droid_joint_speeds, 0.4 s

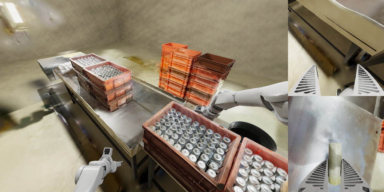R joints 31 -37 -131 -51 57 -24 23, 663 -421 87, 33 -10 -94, 80 -50 33, 38. L joints 67 1 0 -101 0 53 1, 441 242 -47, 50 2 -86, 0 -100 -3, 119. Base. Camera 57 27 799, 81 0 -58, 0 -100 0

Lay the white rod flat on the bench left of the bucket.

[-0.09, 0.07, 0.02, 0.16, -0.01, 0.06, 0.04, 0.77, 0.00, 0.00, 0.00, 0.00, 0.00, 0.00, 0.00, 0.01, 0.000, 0.000, 0.000]
